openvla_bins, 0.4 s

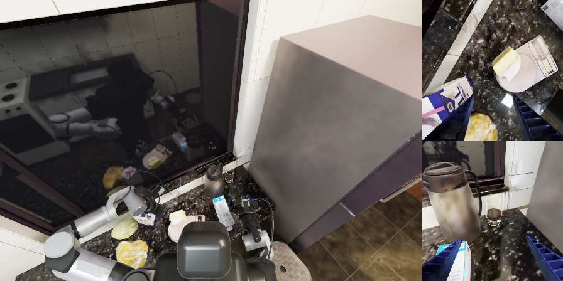R 174 343 1131, -17 -54 82, 98 -15 10, 103. L -287 389 1036, 20 44 88, 88 31 -35, 64. Camera 1253, -2 -67 -74

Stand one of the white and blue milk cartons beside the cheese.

128 128 128 128 128 128 255 50 120 118 118 85 94 238
